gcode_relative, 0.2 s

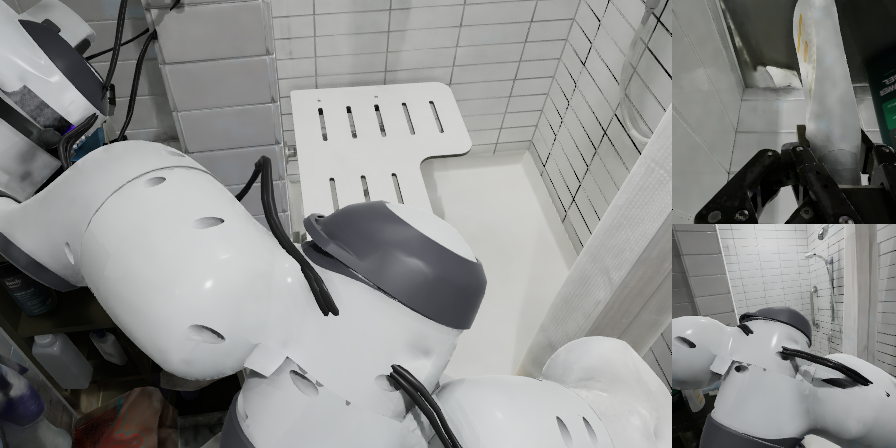R 504 615 333, 57 3 -82, -5 100 0, 39. Camera -152 279 877, 63 -2 -77, -3 -100 0

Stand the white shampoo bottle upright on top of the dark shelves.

G91 G1 X17.2 Y2.2 Z-17.8 A0.1 B0.0 C-1.8 S0.3
